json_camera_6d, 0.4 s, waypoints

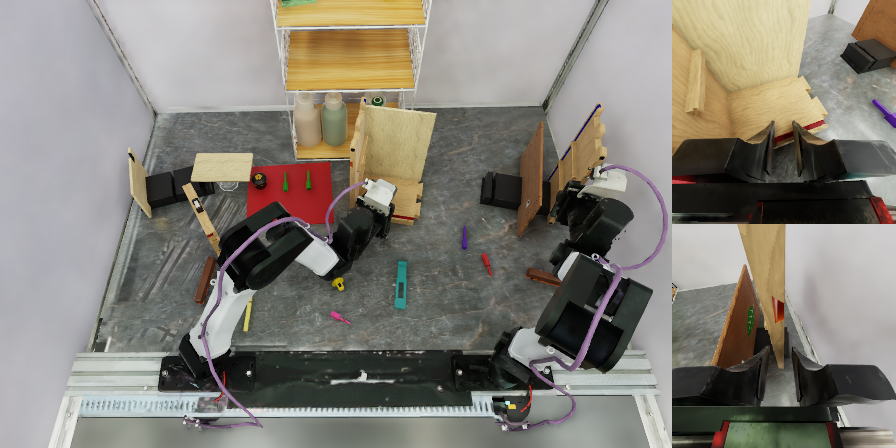R 517 -64 975, 25 -72 65, 97 20 -15, 35. L 123 -41 1081, 52 -63 57, 85 43 -30, 26. Camera 955, -3 -50 -87
{"right": {"position": [0.517, -0.064, 0.975], "rotation": [0.020, -0.667, -0.745, 0.969, 0.197, -0.150], "gripper": 0.035}, "left": {"position": [0.123, -0.041, 1.081], "rotation": [0.060, -0.641, -0.766, 0.852, 0.433, -0.296], "gripper": 0.026}}

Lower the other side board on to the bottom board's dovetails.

{"right": {"position": [0.520, -0.078, 0.969], "rotation": [0.010, -0.642, -0.766, 0.971, 0.191, -0.147], "gripper": 0.036}, "left": {"position": [0.119, -0.034, 1.089], "rotation": [0.084, -0.658, -0.748, 0.856, 0.432, -0.284], "gripper": 0.026}}
